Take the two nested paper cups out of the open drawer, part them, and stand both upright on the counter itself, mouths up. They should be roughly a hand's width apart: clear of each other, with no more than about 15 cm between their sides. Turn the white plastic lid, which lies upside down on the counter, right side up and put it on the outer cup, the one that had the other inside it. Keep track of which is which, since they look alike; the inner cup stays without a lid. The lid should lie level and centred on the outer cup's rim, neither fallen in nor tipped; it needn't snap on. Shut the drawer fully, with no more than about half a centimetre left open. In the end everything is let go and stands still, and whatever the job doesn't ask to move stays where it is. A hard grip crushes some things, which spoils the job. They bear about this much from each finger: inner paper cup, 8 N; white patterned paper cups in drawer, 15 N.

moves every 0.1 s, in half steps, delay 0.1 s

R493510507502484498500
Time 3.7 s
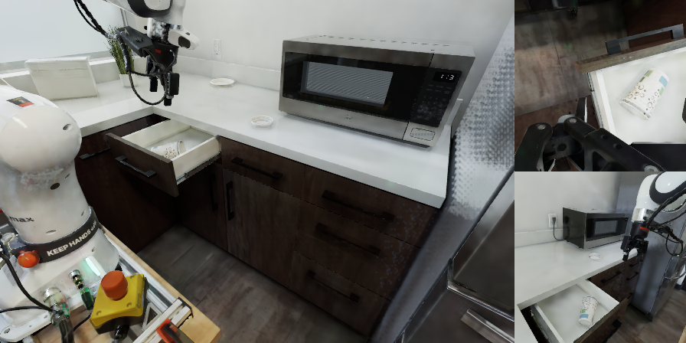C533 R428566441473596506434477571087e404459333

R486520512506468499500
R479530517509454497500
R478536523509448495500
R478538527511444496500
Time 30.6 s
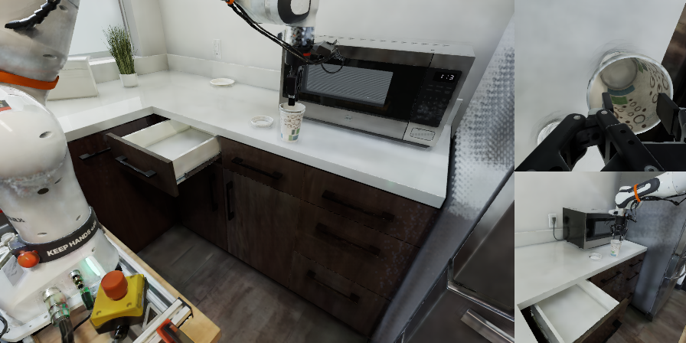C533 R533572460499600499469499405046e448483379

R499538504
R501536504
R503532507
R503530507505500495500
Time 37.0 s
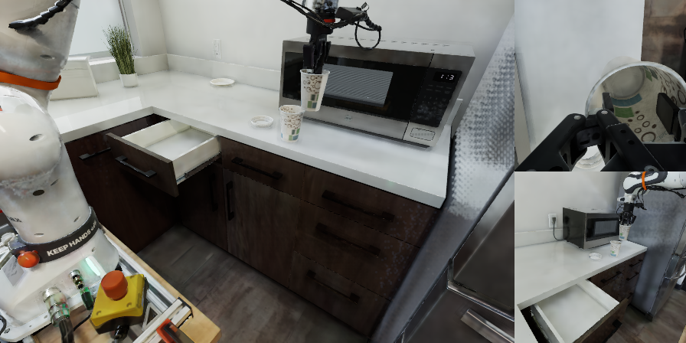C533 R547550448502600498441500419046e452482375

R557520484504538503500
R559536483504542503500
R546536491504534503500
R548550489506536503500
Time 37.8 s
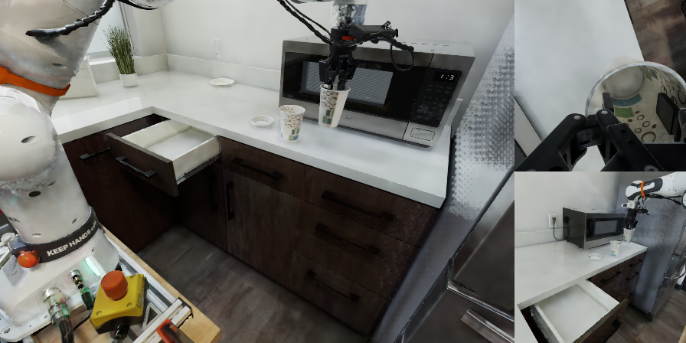C533 R561560438499600497415498448046e461491376

R549562497507536497500
R538566504507530497500
R527564510507524497500
R520560515507520497500
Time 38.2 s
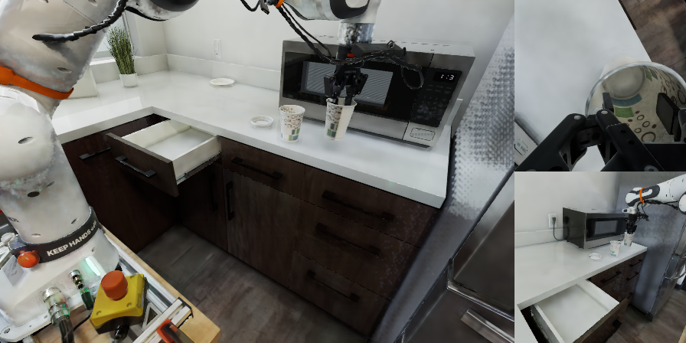C533 R566570436499600498407498463046e464495377

R514554514507516497500
R510546512505512497500
R507538509505510497500
R505528509505508497500
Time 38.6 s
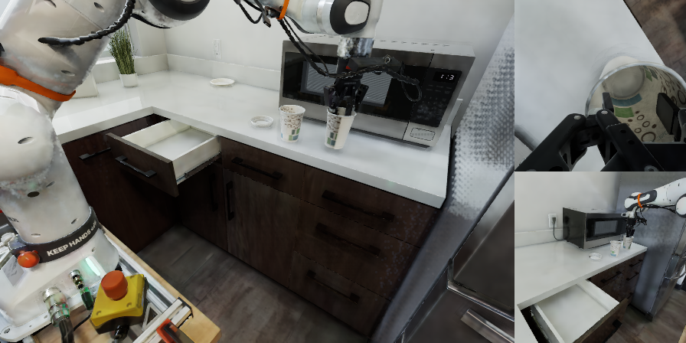C533 R568576437499600498405498468046e465497378

R505524509507506497500
R503522509507504497500
R503524509504504499500
R503526509
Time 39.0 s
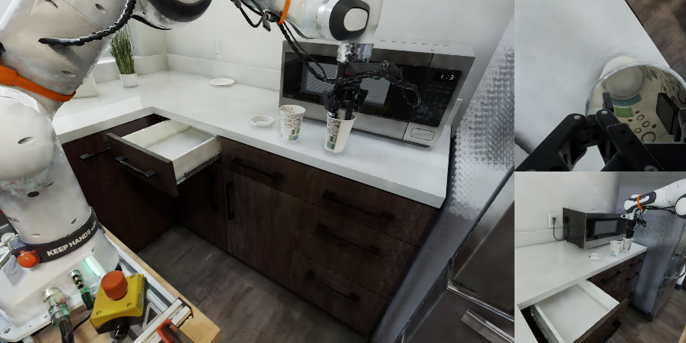C533 R568579437499600498405498470046e465498378

R502526510
R504520511505502497500
R504514511507502497500
R504510511507502497500
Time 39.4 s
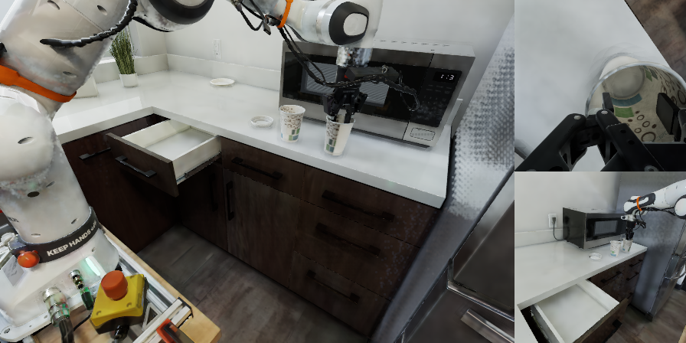C533 R568582436499600497404498471046e466498378

R502508510507502497500
R503508509505500497500
R501508508
R499506506
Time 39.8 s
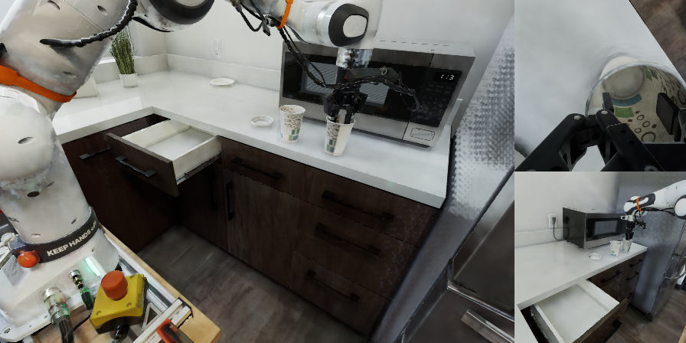C533 R568582437499600499404499471046e465498379

R497502504
hold
hold
R496500497
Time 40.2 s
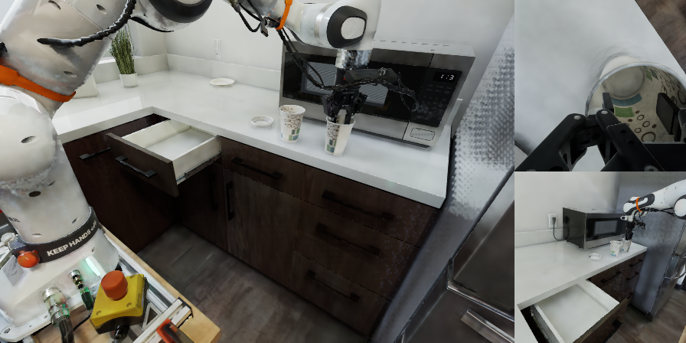C533 R569583438501600499404501472046e465498379

hold
hold
hold
R498500498500500502493
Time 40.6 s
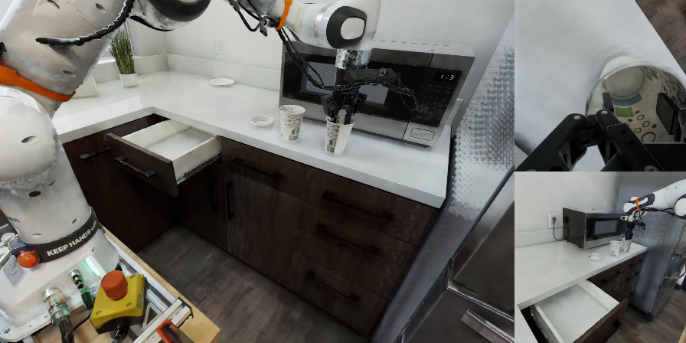C533 R568583438501600500404501471046e465498379

R498500500500500502493
R498500500500500502494
hold
R502496502
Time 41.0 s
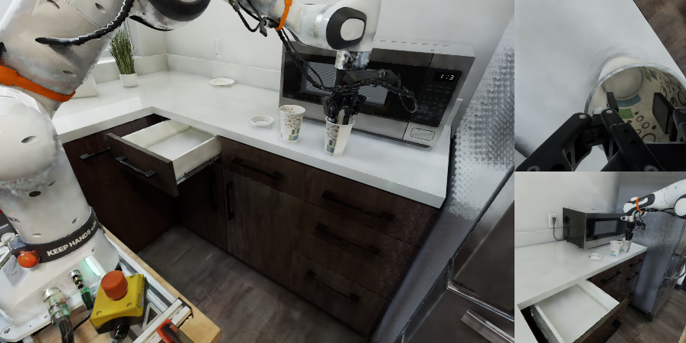C533 R568583438500600500404500471039e465498379

R500500500
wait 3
R500460500500500500460
R500422500500500500460
R489396492500504500463
R480386485502510498473
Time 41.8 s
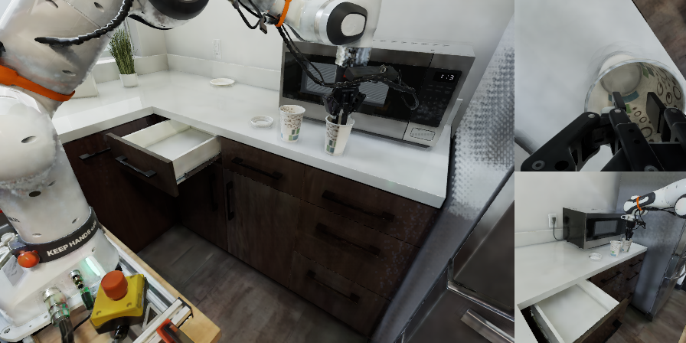C533 R567577438500600500404500471018e463495378

R456418467503522496482
R434454454503532496492
R413486444503536496500
R400506450503538496500
